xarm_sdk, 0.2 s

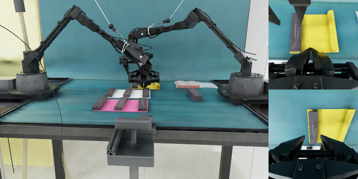R 240 24 64, 0 -1 -100, 5 -100 1, 49. L 174 -31 15, 71 1 -70, 3 -100 2, 0. Camera -936 -62 265, 97 7 -23, 7 -100 0
right.set_servo_cartesian([239.7, 23.5, 64.1, 179.2, 0.1, 2.8])
right.set_gripper_position(618)
left.set_servo_cartesian([173.9, -31.0, 15.0, 178.6, -45.6, 2.7])
left.set_gripper_position(0)

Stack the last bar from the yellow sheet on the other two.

right.set_servo_cartesian([238.1, 21.6, 43.2, 178.9, 0.3, 3.0])
right.set_gripper_position(634)
left.set_servo_cartesian([174.7, -27.2, 9.2, 180.2, -45.0, 2.1])
left.set_gripper_position(2)
